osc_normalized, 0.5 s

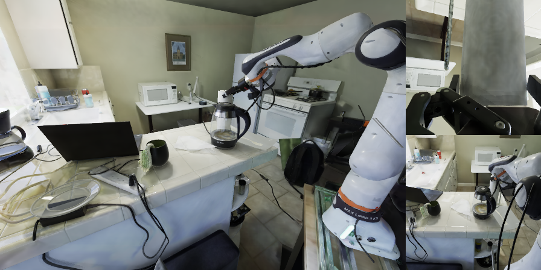R 660 -296 571, 79 -13 -59, 17 99 0, 88. Camera 269 674 771, 46 -79 -42, -86 -51 1

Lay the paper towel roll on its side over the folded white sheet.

[-0.003, -0.001, 0.001, 0.000, 0.000, 0.000, -1.00]
